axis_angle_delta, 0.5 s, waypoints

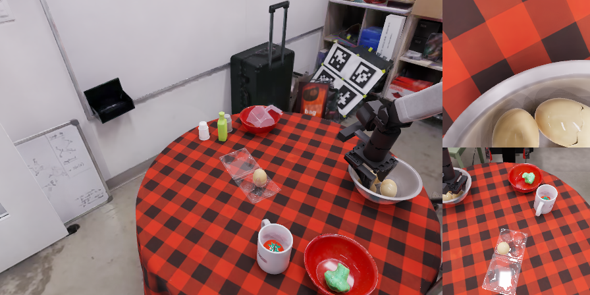R 362 -220 59, 15 -11 -98, -20 -98 8, 57. Camera 196 496 699, 60 -50 -63, -67 -74 -5

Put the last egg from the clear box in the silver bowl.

position: 1.4 1.0 7.0; rotation: -0.07 -0.98 -0.20 4.3; gripper: 5.7
